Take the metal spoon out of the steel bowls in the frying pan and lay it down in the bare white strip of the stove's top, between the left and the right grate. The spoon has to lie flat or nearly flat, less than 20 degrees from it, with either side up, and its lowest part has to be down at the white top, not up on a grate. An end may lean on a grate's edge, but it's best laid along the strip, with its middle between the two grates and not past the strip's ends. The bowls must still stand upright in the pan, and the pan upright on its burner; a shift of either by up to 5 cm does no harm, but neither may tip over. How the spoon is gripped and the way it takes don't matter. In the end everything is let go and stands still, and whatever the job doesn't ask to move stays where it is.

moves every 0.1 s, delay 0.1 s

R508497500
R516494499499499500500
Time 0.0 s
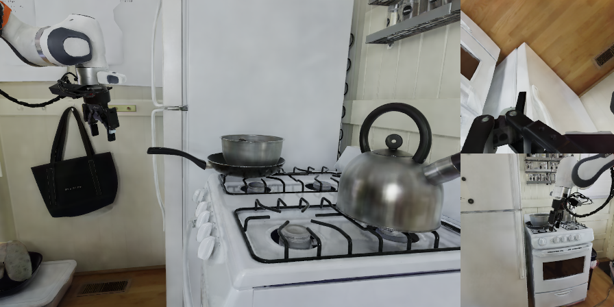C510 R397533459501598519417490555088e354438338

R533488499499498499494
R547482499498496499494
R565476498497494499490
R577473498495493499494
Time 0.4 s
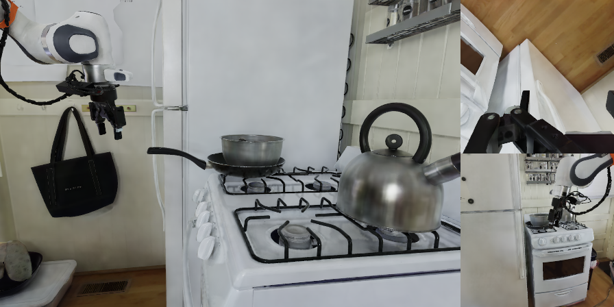C510 R407529458502598520416491554080e356438340

R586473499495492499490
R589475500494492499494
R591479501494491499490
R592481502493491498494
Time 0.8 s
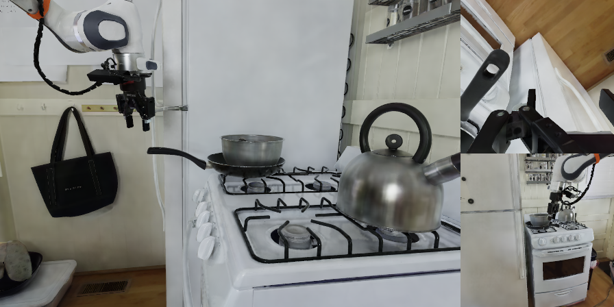C510 R432522456502598518413493549068e362438348

R593485502493491498490
R594487502493491498493
R594490502493491499489
R595492502493491499494
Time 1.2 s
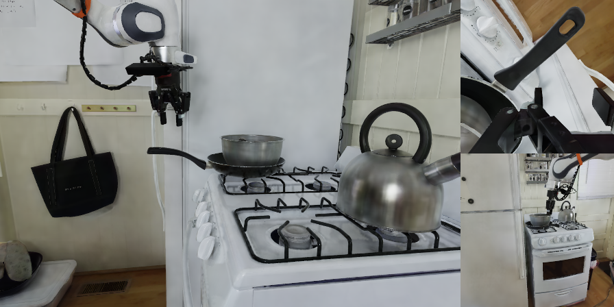C510 R459518455504599514410497544055e373440360

R595495503494491499490
R595497505494491500494
R592500506495491501490
R590502508496491501494
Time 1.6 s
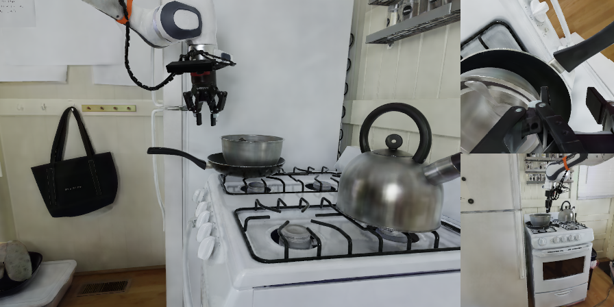C510 R486518453506599509407502537043e387447373

R580503509497492501492
R571503509497493501500
R554501509498494501500
R541499509499495500500
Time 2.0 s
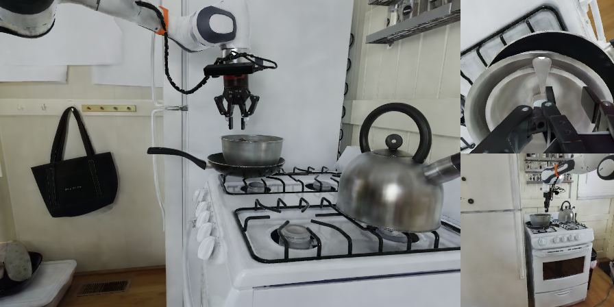C510 R507520452505600506406503533035e402458382

R525497509500496500500
R513495508500496501500
R505493506501497501500
R502493505501497501500
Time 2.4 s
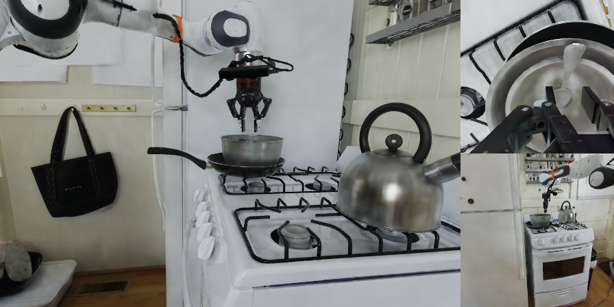C510 R513521454506600505405504531035e408465386

R501493503
R500494502
R500496501
hold
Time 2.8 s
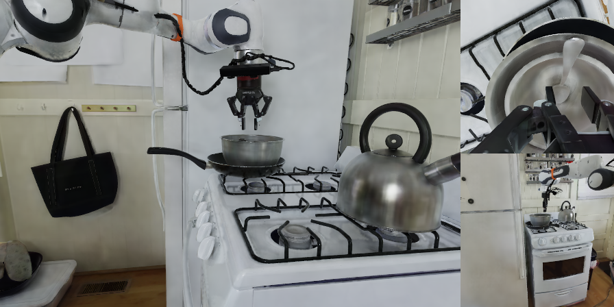C510 R513520455505600505404504529035e409466386

hold
hold
hold
hold
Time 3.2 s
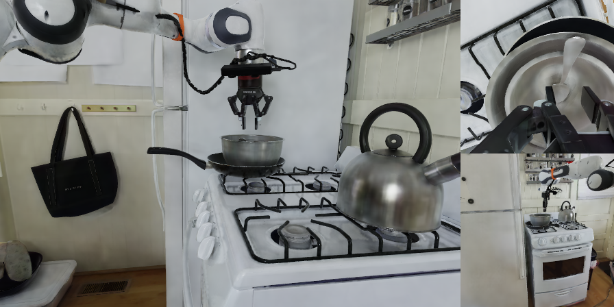C510 R513519455505600506404503528035e410467387

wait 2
R497512500497502503500
R495524501495503505500
R496533502495503504500
R499536504496503503500
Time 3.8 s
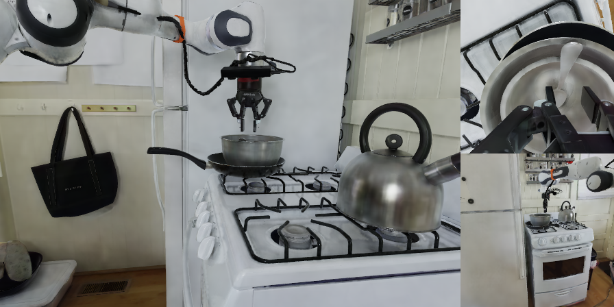C510 R512524454501600503404500528035e411469388

R499532504497503501500
R499525503498504500500
R500516503499504499500
R500513503500504498500
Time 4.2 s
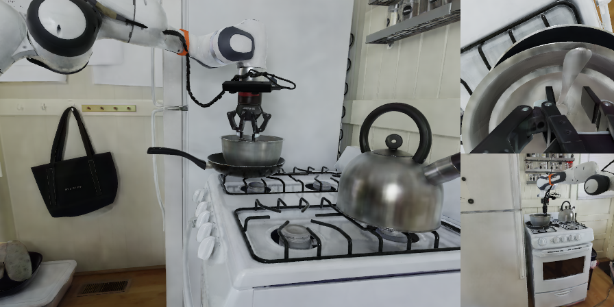C510 R511533455498600500404498528035e412472389

R500511502500503498500
R500512502500503498500
R500512501500503498500
R500512502500503498500
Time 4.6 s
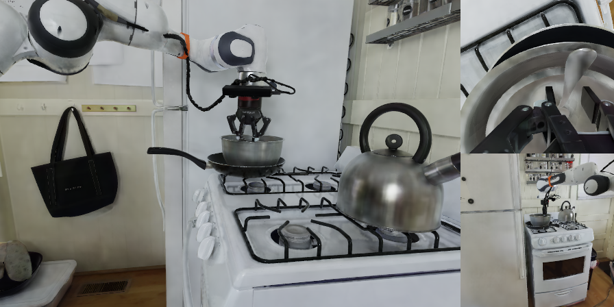C510 R511535455498600499404498528035e413472390

R499513502501503498500
R499511502501503498500
R499508501500503498500
R498504501500503498500
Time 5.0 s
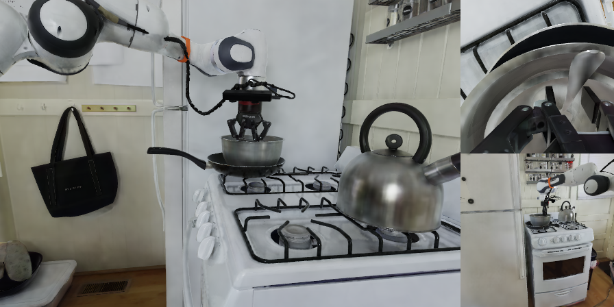C510 R512538455498600499404498529035e412472390

R498502502501503498465
R498501502501503498465
R498502501500503498469
R497501500500503499478
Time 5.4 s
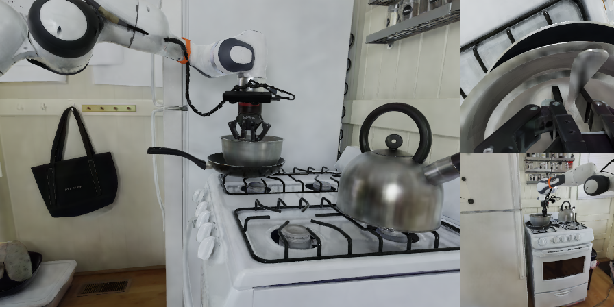C510 R512539456499600500404499530012e412472390

R496500498500502499488
R497500498500501499489
R498500497499500500489
R499500497499500500489
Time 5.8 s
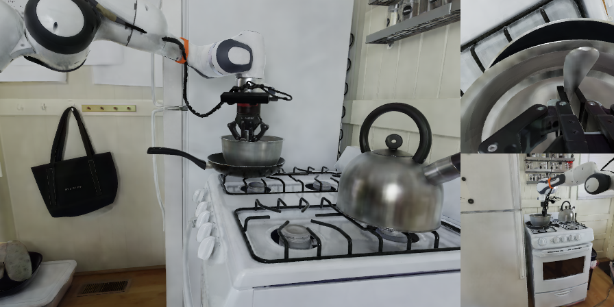C510 R511539456499600501405499531011e411470390

R501500498
R501500498
R501501498
hold
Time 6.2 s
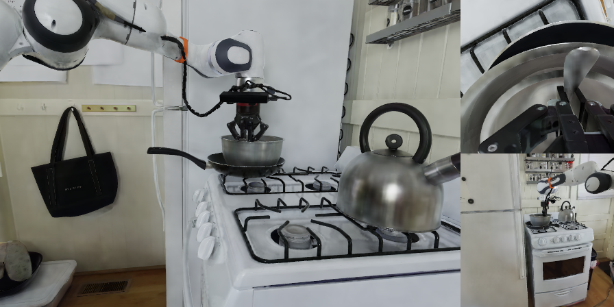C510 R511539456500600501405499531011e411470389

hold
hold
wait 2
R501489500502502499490
R502478500505505498490
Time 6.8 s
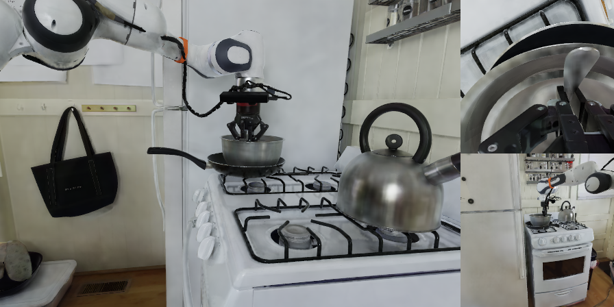C510 R511539455500600500405500532011e410469389

R504461498509509495490
R506448497514512493490
R507446495517514493490
R507450494519516493490
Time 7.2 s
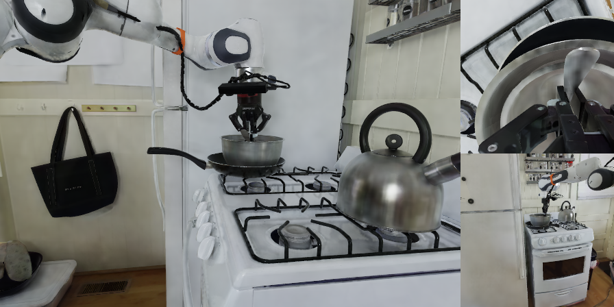C510 R514527454508599508409504541011e407464385

R508459492519516494490
R509467492519516494490
R508475493517514495490
R506481495514511496490
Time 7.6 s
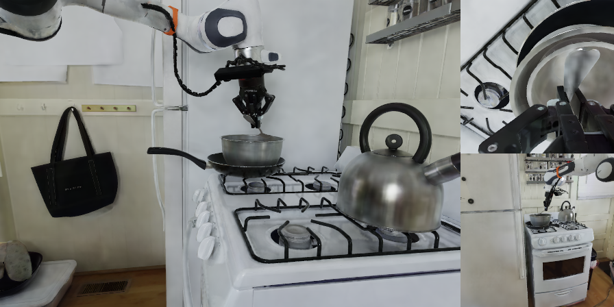C510 R518517452517597520416504554011e402456379

R502488498510507498490
R500492501507504499490
R499494504505502500490
R500495505505501500490
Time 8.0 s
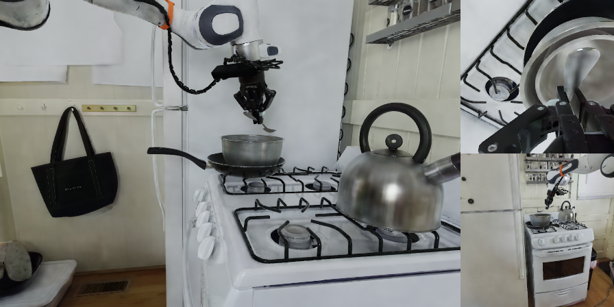C510 R519514449521595525420502560011e399453376

R501495506505501500490
R501494506504501500490
R501495504503500500490
R501496502
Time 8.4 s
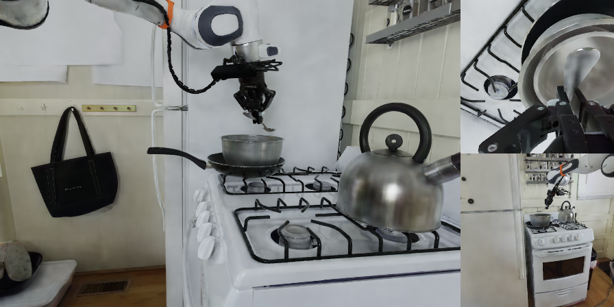C510 R519514451521594527420500560011e399452376

R501497501
hold
hold
hold
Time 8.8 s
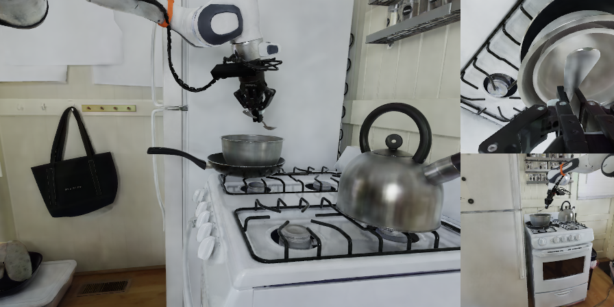C510 R519513451521593529421499561011e398452376

hold
hold
hold
hold
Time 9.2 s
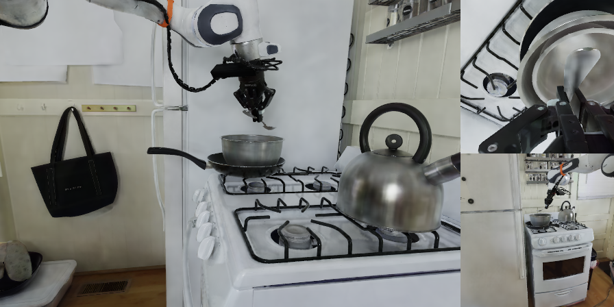C510 R519513451521593529420500560011e398452376

hold
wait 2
R508502496501503500490
R515503491501506500490
R529507480502512499490
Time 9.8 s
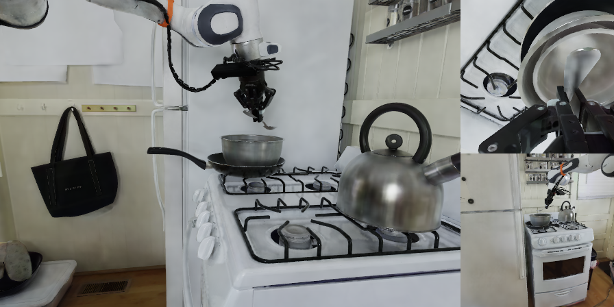C510 R520513450521593529421499561011e399452375

R541510473504518499490
R551517466505523500490
R557523462505526501490
R558532463505526501490
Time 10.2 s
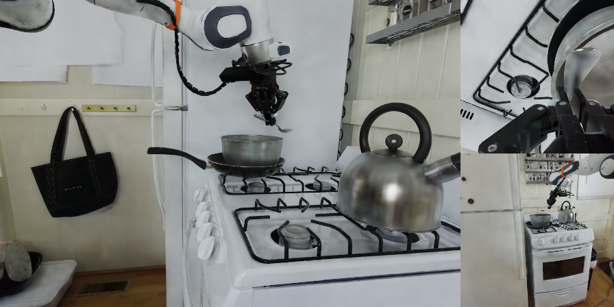C510 R531516439527592528432498574011e403455375

R558539466504526501490
R554547471503525501490
R552552474503525501490
R549554476503524500490
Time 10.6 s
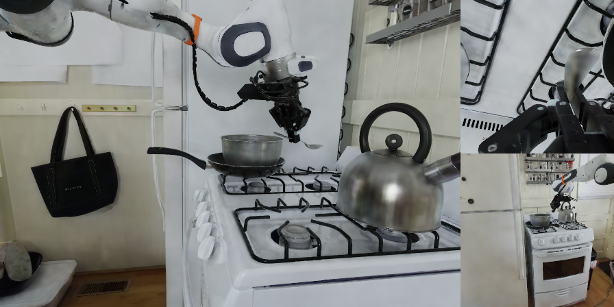C510 R544527429532592524449495586011e409460376

R547555477503523500490
R536550485502519500490
R526544494502516500490
R516537502501514500490
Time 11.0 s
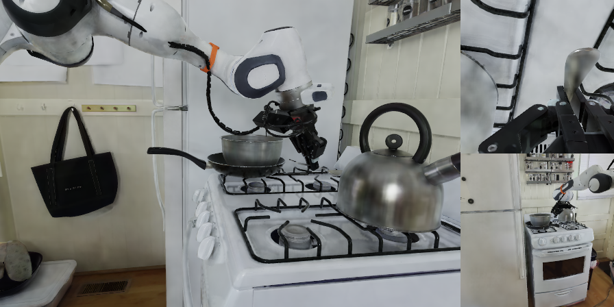C510 R556545421536591519468493595011e417469379

R510532507501512500490
R506530507501511500490
R505530507501510500490
R504528505500510500490
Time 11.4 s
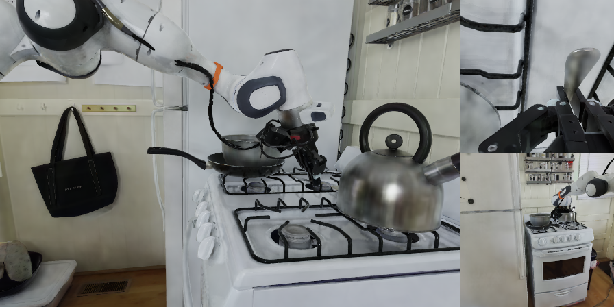C510 R557554422537591516477493597011e419474382

R504527504500509500490
R503519502500507500490
R501515501500506501490
R501513499500505501490
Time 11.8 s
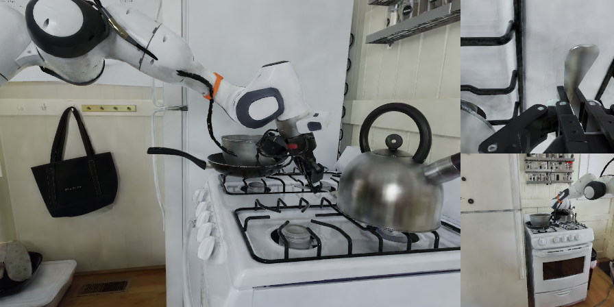C510 R558558424539591515481493598011e420476383

R500512498500504501490
R500512498500504501490
R500511498500503501490
R499511498500503502490
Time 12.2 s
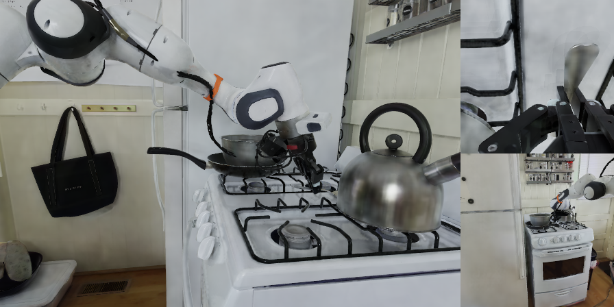C510 R558558424540591514483492598011e420476384

R499509498
R499507499
R500505499
R500504499
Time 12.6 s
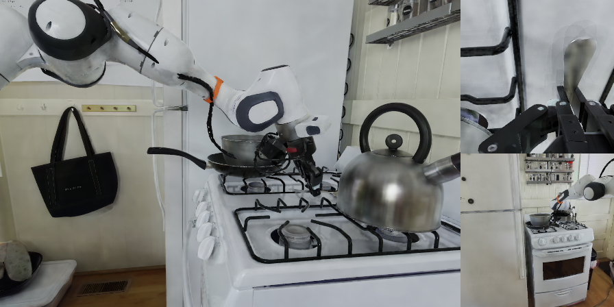C510 R558561424539591514485492598011e420477384

R500502499
hold
hold
R500498499
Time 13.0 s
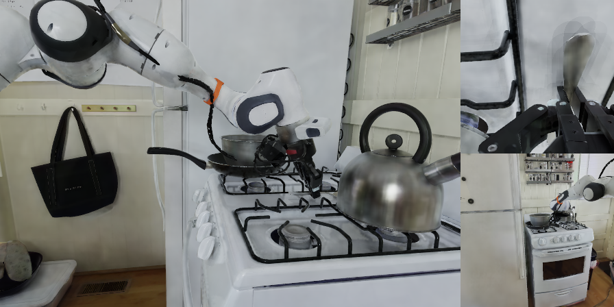C510 R558562424539591513485492599011e421478384

R500498499
R500498499
R500498499
hold
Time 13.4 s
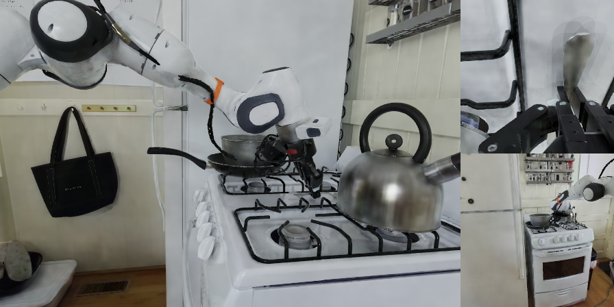C510 R558561423538591513485492599011e421478384

hold
hold
hold
hold
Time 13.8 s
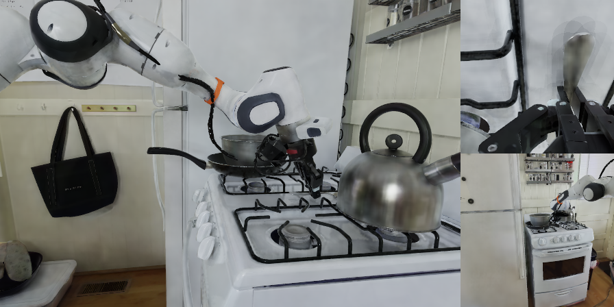C510 R558561423538591513485492599011e421478384

R500498501
R500498501
R500498502500500499514
R500498502500500499510
R500498502500500499510
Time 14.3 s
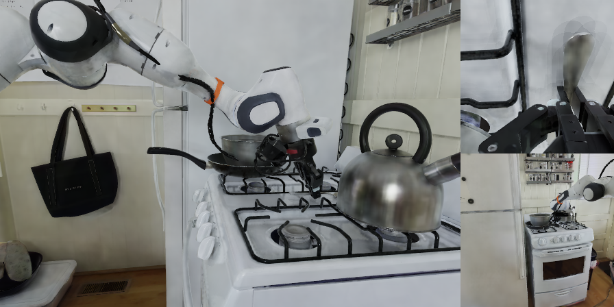C510 R558561423538591513485492599015e421478384

R500498502
R500498502
R500498502
hold
hold
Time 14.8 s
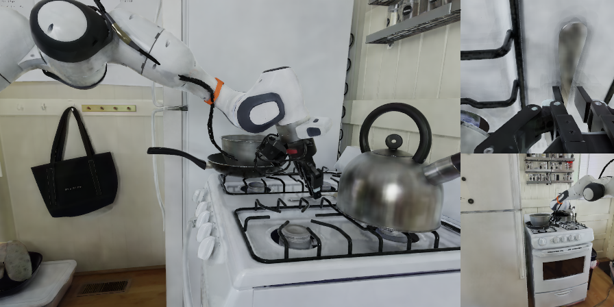C510 R558561423538591513485493599021e421478384

hold
hold
hold
R495489496
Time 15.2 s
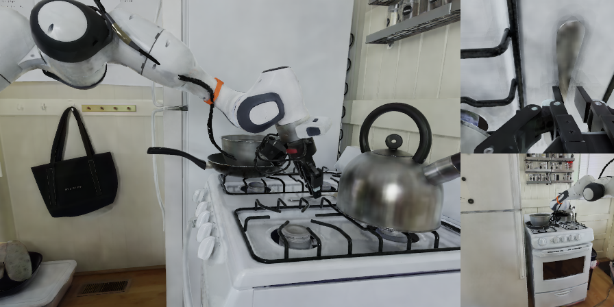C510 R558561424539591513485492599021e421477384

R490478493500500501500
R482459487500500503500
R474445482499500505500
R466436478499500507525
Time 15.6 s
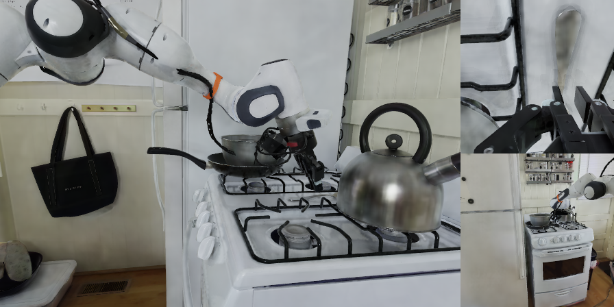C510 R558552422540591513485493599021e418473382

R461433477499499508525
R463446480500499507533
R467459483500500507524
R474480488499500506515
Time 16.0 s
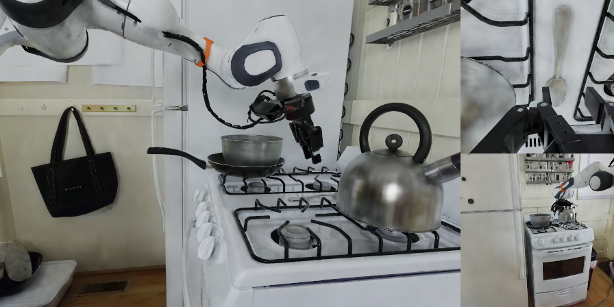C510 R551532417536592513485492598051e412464378

R481496493499500505506
R487504496499500504500
R490507497499500503500
R491506497
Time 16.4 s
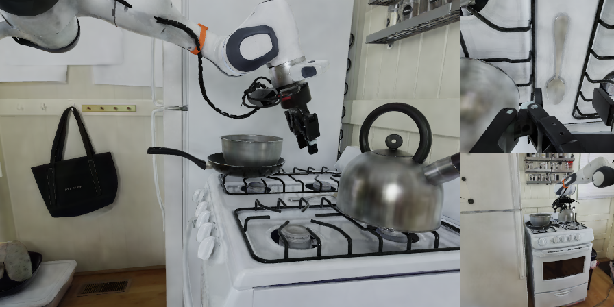C510 R548530416535593513485492599057e410461377

R492504497
R493502498
R495500498
R496498499
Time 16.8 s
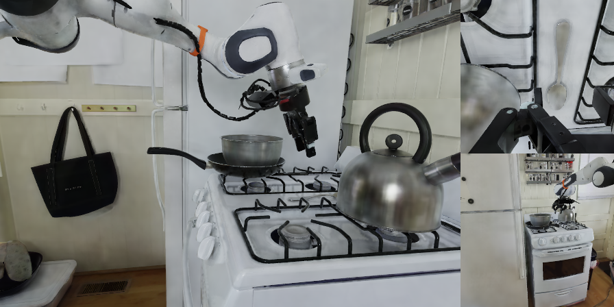C510 R547531416533594512485492599057e410461377

R498498499
hold
hold
hold
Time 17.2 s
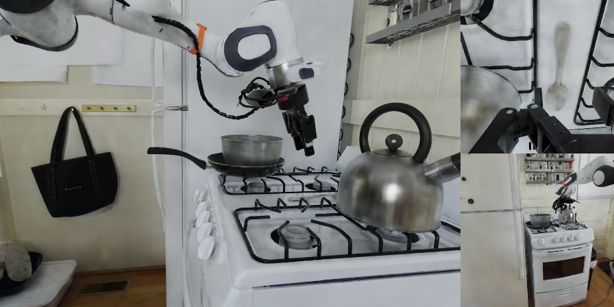C510 R546531415533594512485492599057e409460377

hold
hold
hold
hold
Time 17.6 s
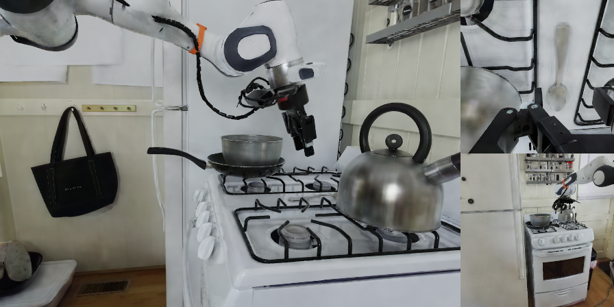C510 R546531415533594512485492599057e409460377

hold
hold
hold
hold
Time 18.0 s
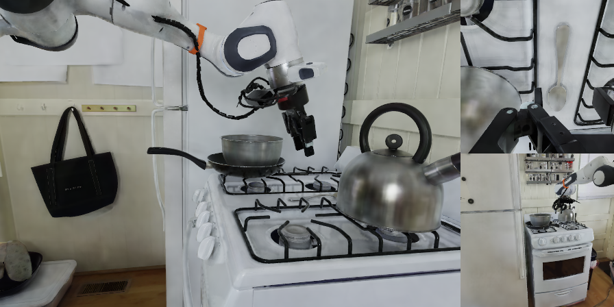C510 R546531415533594512485492599057e409460377

hold
hold
hold
hold
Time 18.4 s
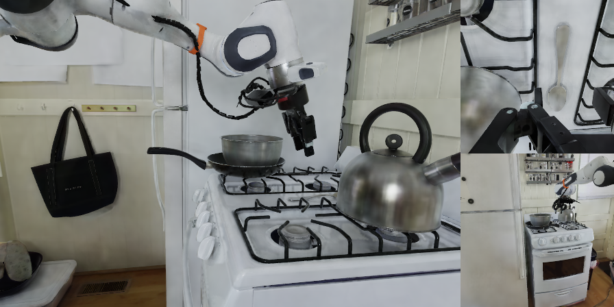C510 R546531415533594512485492599057e409460377

done
